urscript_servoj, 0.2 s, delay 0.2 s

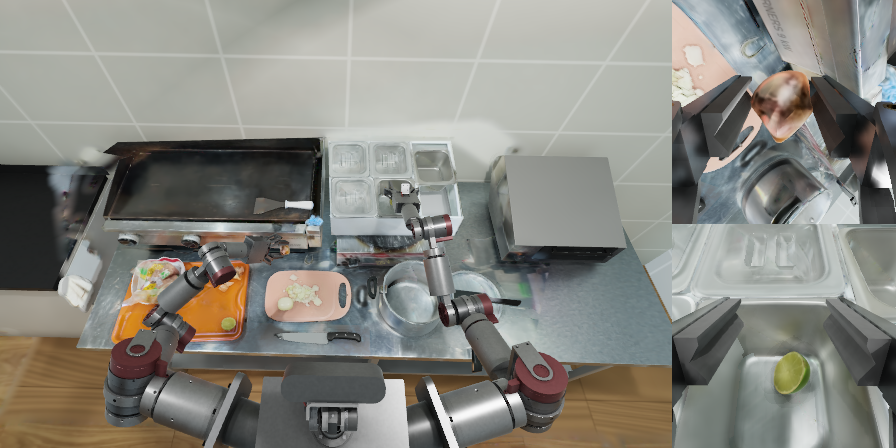R joints 158 -89 -85 -49 -13 55 13, 778 -226 335, 89 2 -46, 2 -100 -1, 55. L joints 41 72 -55 -92 -39 79 -114, 544 202 232, 46 -45 -76, 68 -38 63, 40. Camera -109 -4 1399, 55 1 -83, 3 -100 1
servoj([2.7639, -1.5484, -1.4749, -0.8550, -0.2235, 0.9627, 0.2287]) # right
rq_move(86) # right
servoj([0.7136, 1.2571, -0.9632, -1.6091, -0.6787, 1.3751, -1.9864]) # left
rq_move(131) # left

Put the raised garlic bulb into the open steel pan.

rq_move(83) # right
servoj([0.5749, 1.3938, -1.1004, -1.5468, -0.8181, 1.2878, -1.9807]) # left
rq_move(193) # left
